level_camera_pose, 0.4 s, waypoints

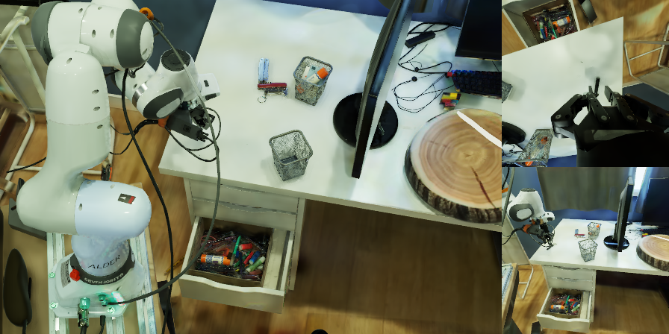R -159 1415 1096, 6 98 19, -90 -3 44, 34. Camera 1476, 0 83 56, 100 0 0
R460854524506598519410497544034

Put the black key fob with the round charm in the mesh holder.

R459866527509598516412500547034
